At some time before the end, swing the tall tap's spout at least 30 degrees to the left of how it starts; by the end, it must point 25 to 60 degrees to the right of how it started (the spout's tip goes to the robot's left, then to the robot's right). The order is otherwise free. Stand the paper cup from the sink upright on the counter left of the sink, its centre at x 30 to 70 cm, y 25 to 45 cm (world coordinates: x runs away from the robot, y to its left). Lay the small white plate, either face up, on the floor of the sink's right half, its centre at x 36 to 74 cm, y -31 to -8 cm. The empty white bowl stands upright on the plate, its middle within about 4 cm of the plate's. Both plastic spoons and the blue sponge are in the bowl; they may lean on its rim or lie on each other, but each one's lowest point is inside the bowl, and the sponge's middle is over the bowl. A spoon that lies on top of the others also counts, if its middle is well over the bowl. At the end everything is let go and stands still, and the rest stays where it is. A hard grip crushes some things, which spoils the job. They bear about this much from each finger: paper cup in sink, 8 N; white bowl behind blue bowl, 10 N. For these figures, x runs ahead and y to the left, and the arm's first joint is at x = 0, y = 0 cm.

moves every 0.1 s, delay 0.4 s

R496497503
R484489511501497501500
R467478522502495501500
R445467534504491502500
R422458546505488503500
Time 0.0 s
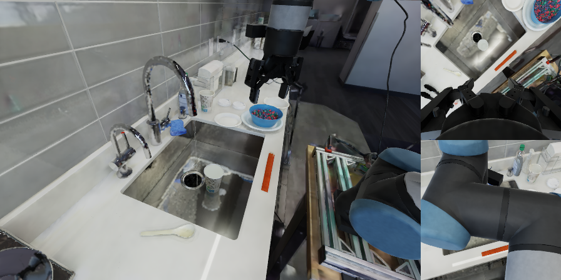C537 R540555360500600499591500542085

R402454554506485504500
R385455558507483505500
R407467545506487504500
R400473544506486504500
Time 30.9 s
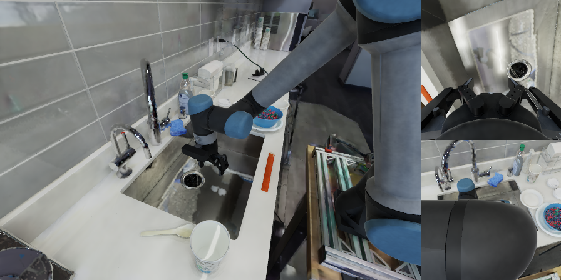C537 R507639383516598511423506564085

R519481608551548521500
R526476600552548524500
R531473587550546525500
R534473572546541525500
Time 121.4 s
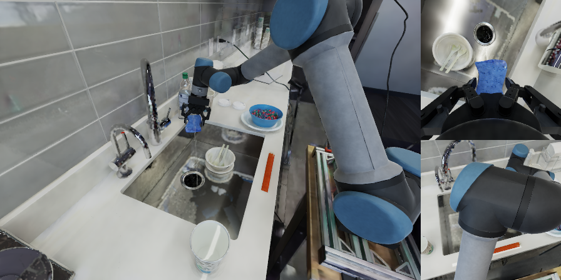C537 R489630443485599496401485503071

R510499495503505500490
R505500498502503500490
R502500499
hold
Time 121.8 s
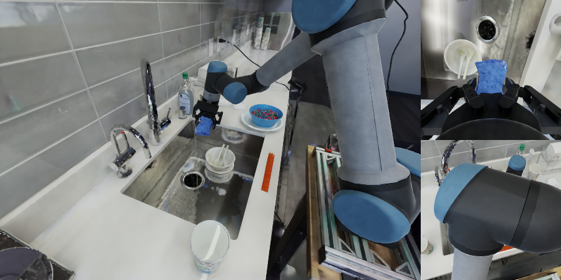C537 R500628439486599509404484521071

hold
hold
hold
hold
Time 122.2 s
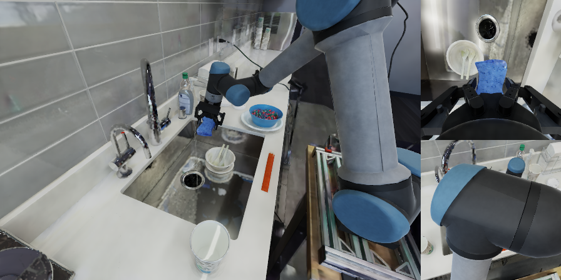C537 R502628438486598511404484523071

R503509498
R512533495501503499490
R526563488502508497490
R542591479503512495490
R554605470504515494490
R558602465505516493490
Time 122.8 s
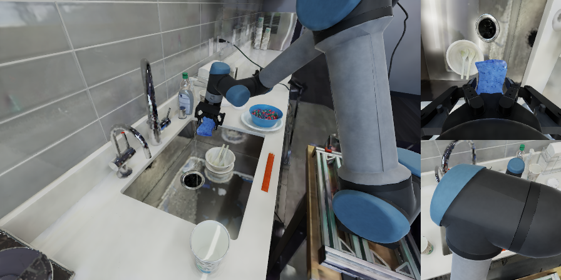C537 R502629438486598512404484523071

R552583468504514494490
R538556476503510496490
R524534485501506498490
R514519492500503499490
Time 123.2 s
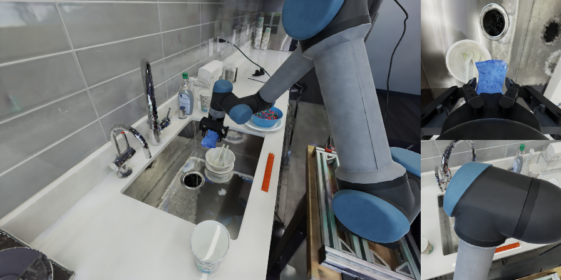C537 R509647434490598515406486531071

R508510496
R505506498
R504505499
R503504500
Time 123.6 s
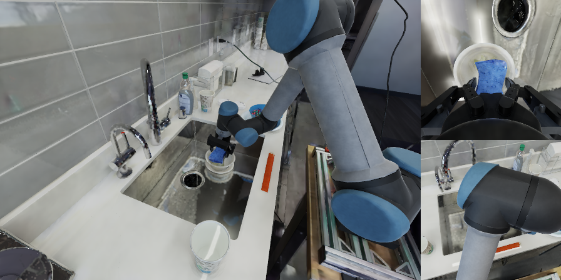C537 R519663427495598519409488539071

R502502500
hold
hold
hold
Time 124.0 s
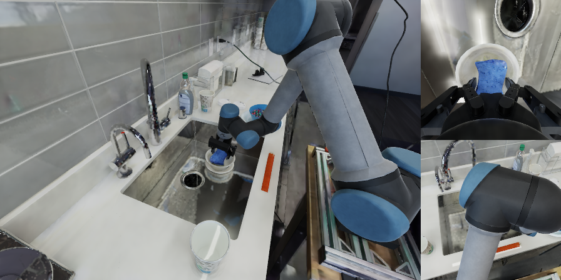C537 R520664427496598519409488540071

hold
R499494499500500500514
R499488499500500500514
R499482498500500500514
R499477498501500500514
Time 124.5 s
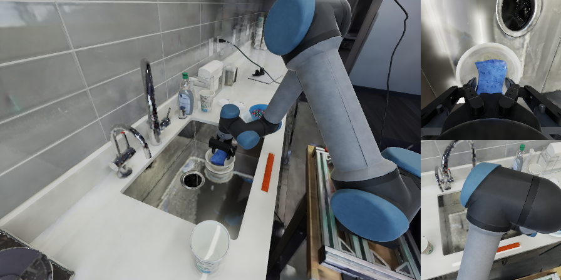C537 R521664427496598518409489540071

R499479498501500500513
R499477498
R499477498
R499475497
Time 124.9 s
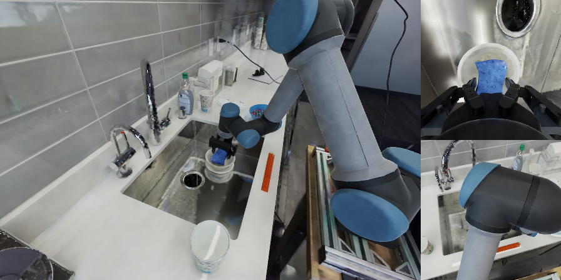C537 R521662427496598518409489540085

R499474497
R499477497
R499483498
R499489499
